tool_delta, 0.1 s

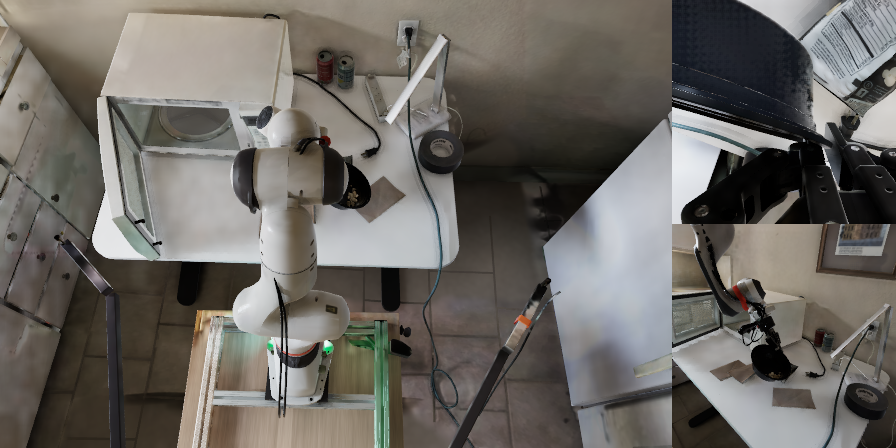R 5 1289 867, 57 81 13, -44 17 88, 12. Camera 1428, 0 89 45, 100 0 0

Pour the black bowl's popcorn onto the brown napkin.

R499487502505499501488
